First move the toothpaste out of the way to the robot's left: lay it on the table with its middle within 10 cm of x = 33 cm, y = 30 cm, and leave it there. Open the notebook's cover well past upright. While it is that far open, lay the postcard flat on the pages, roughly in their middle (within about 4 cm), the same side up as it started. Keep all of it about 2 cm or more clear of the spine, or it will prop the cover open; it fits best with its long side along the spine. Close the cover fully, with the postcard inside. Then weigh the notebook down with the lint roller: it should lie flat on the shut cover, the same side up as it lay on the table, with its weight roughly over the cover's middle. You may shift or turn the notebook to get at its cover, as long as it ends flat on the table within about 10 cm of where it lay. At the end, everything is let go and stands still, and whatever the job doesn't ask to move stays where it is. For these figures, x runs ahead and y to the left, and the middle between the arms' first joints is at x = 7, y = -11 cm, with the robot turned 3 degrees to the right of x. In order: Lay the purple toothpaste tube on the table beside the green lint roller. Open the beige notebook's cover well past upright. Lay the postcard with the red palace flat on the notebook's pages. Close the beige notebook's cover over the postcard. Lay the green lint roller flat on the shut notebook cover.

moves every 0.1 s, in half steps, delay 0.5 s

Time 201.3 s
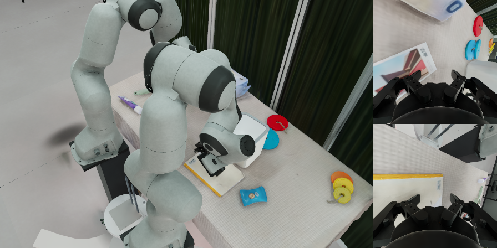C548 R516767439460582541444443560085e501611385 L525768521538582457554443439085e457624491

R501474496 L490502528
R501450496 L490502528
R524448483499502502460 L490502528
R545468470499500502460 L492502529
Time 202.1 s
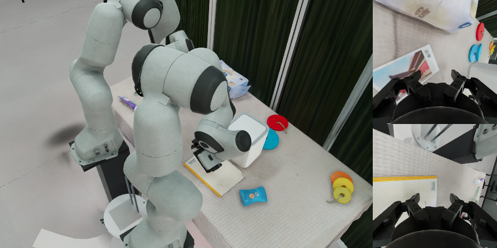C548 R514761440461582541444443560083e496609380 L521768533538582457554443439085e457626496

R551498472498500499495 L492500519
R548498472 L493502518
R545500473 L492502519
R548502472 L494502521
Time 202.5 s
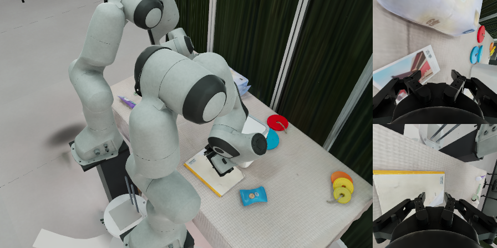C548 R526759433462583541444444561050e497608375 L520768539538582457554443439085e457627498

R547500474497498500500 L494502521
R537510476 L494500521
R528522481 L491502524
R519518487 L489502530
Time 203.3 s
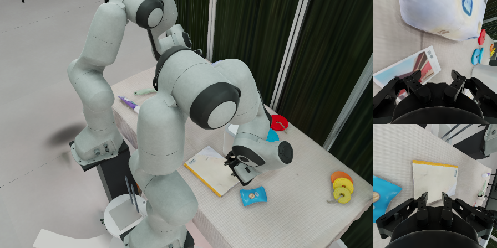C548 R545761423462584539442446561040e506610376 L517768547538582457554443439085e457629502

R498498496 L492500522
R498498496 L493500518
R500498497 L497502510
L498502509
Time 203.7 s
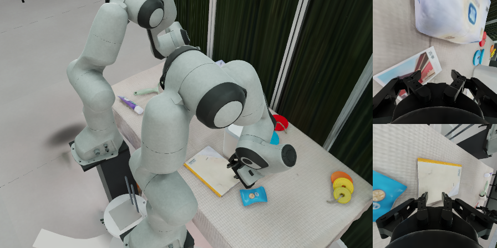C548 R547762423462584539442446561040e509611377 L515768553538582457554443439085e457630504

L496502512
L493500515
L493500515
L497502507
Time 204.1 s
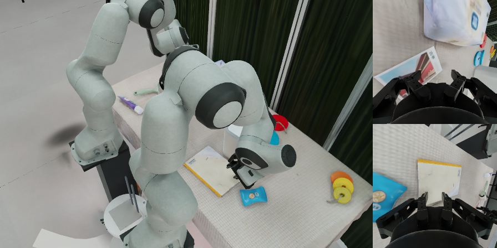C548 R546762422462584539442446561040e508611377 L514768557538582457554443439085e456632506

L500502503
L500502500
hold
hold
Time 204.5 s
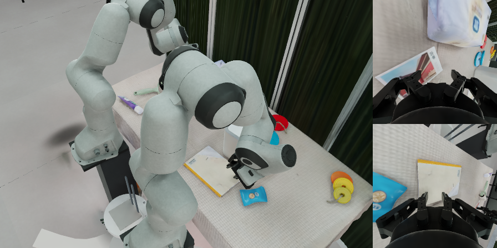C548 R546762422462584539443446561040e508611377 L513768560538582457554443439085e456632507

R517500495 L489502507
R533502491 L480502515
R544502490 L472500521
R542504490 L474500520
R523514498 L476500517
R507526503 L477502515
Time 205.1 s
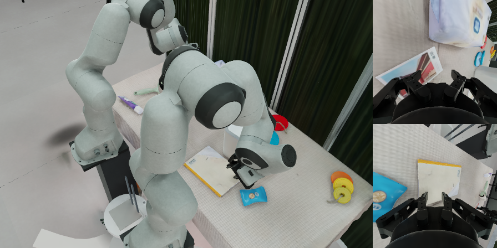C548 R547762422462584539442446561040e509611377 L512768560538582457554443439085e456633508

R498530506 L476502517
R503524505 L475500518
R503514505 L475500518
R503512503 L475500518
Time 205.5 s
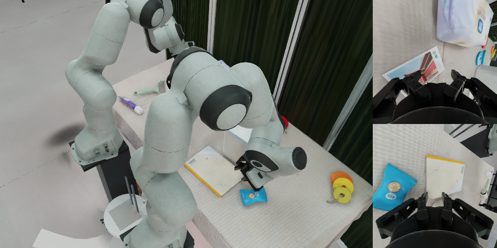C548 R554762420462584539443446561040e512613378 L508768564538582457554443439085e455633510

R498508506 L476500517
R495504509 L476500517
R493500512 L476500517
R492498509 L475502518
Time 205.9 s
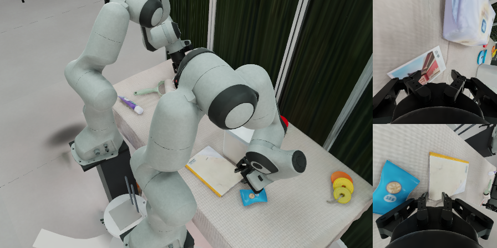C548 R555767420462584539443446561040e517615380 L502768568538582457554443439085e454634512

R494496508 L475502518
R494494508 L475502518
R492494507 L476500517
R491492505 L476500517
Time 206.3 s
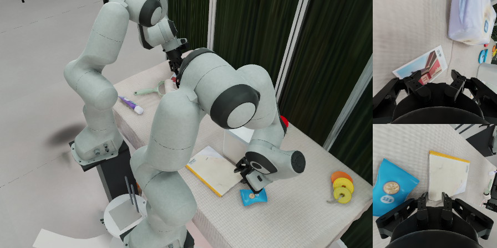C548 R554768421461584539443445561040e517616381 L498768571538582457554443439085e453634513

R491490505 L476500517
R492488507 L475500518
R485486509500500500507 L475500518
R481484510500500500507 L476500517
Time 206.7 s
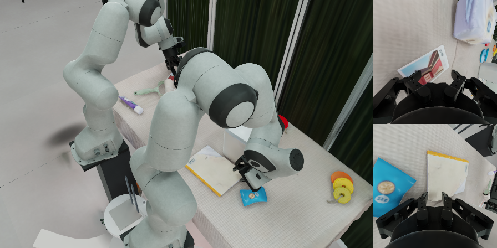C548 R553767422461584539443445561040e516615381 L492768575538582457554443439085e451635516

R470478514500500500517 L476502517
R466474519500500500513 L476502517
R467468512508488496510 L475500518
R477464502516478493500 L475500518
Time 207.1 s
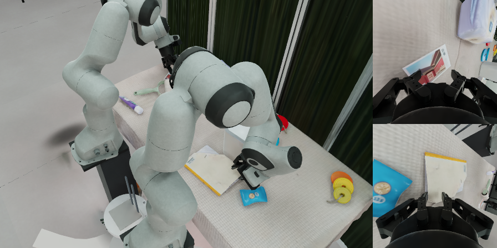C548 R551765423462584539443445561041e513614380 L488768579538582457554443439085e450636517

R483466486522476492500 L476500517
R482468481526476490500 L476502517
R478472477526476490500 L476500517
R478472480526478490500 L475500518
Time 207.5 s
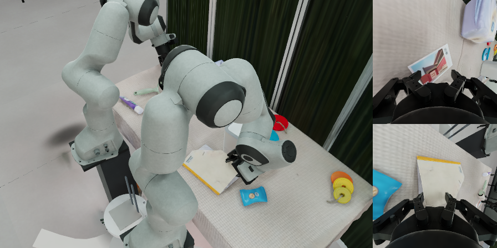C548 R546760426461583539441445559059e507611377 L483768582538582457554443439085e449637519

R478474480526478490500 L475500518
R478476477526478490500 L475500518
R477480474526476490500 L485500509
R477482474526476490500 L496500502
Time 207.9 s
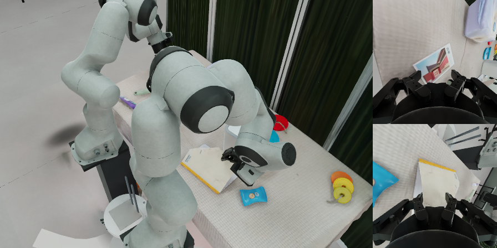C548 R541753424459579545428441537060e501608371 L478768586538582457554443439085e447639521

R477484474526476490500
R476486473526478490500
R481490472526478490500
R486496473526476490500
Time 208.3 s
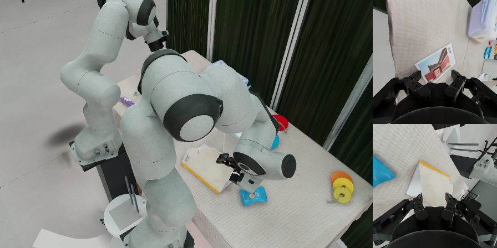C548 R536747419455572553418443509060e495607365 L473768590538582457554443439085e446640524

R492500478525476492500
R497504482525476492500
R498506483526476490500
R495506483526476490500
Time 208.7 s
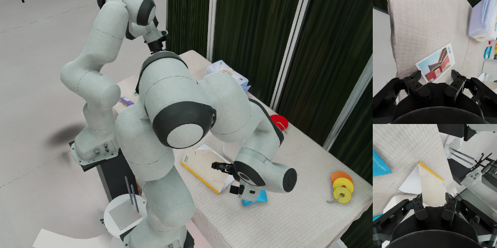C548 R532744414451566558415449486060e494607362 L473768590538582457554443439085e445640524

R493506487526478490500
R495506491525478492500
R493508492525476492500
R491510492526476490500
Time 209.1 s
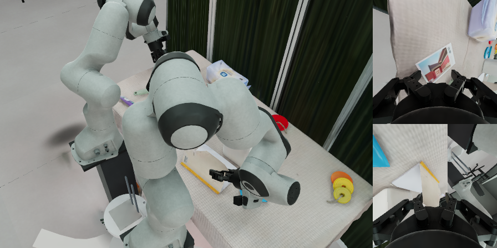C548 R529744409444557560417462459060e500608363 L473768590538582457554443439085e445640524

R488508493526476490500
R485508490526476490500
R482508488526476490500
R477510487525476492500
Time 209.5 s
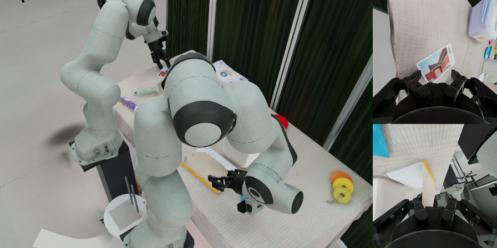C548 R527745407438551560423475441060e506609366 L473768590538582457554443439085e445640524

R474512484525476492500
R476512485526476490500
R479514485523480490500
R483514489519484492500
